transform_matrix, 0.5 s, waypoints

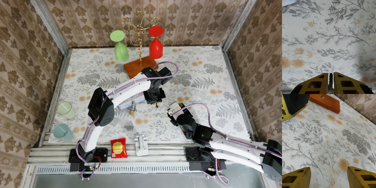R 218 -156 107, 88 24 -40, 41 -80 43, 42. L 253 -55 108, -2 -14 -99, 21 -97 13, 4. Camera -165 6 938, 49 2 -87, -1 -100 -3
right matrix: 0.217 0.413 0.885 0.218 0.549 -0.801 0.240 -0.156 0.807 0.433 -0.400 0.107; gripper: 0.042
left matrix: 0.978 0.208 -0.020 0.253 0.203 -0.969 -0.141 -0.055 -0.049 0.134 -0.990 0.108; gripper: 0.004

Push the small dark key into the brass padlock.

right matrix: 0.133 0.441 0.887 0.201 0.728 -0.651 0.214 -0.094 0.672 0.618 -0.408 0.118; gripper: 0.035
left matrix: 0.951 0.282 -0.129 0.252 0.268 -0.956 -0.118 -0.043 -0.157 0.078 -0.985 0.099; gripper: 0.000
